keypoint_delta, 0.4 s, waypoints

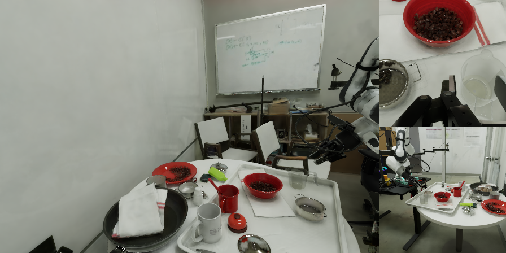R 508 361 716, -70 67 24, 27 -6 96, 43. Camera 527, -2 24 97, 100 7 0

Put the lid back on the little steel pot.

R363496435565545454496528431
